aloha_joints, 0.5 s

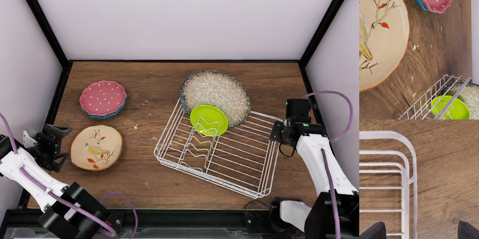R joints -5 65 44 -40 8 14, 272 -351 128, 46 -18 -87, -36 -93 0, 47. L joints 55 59 51 -73 51 -14, 201 366 208, 70 -35 -63, 57 -26 78, 87. Camera -178 7 935, 54 1 -84, 0 -100 -1
[0.960, 1.022, 0.897, -1.268, 0.882, -0.252, 0.99, -0.084, 1.133, 0.765, -0.699, 0.132, 0.245, 0.54]

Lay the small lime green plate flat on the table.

[0.960, 1.022, 0.897, -1.268, 0.882, -0.252, 1.00, -0.092, 1.156, 0.733, -0.651, 0.117, 0.233, 0.53]
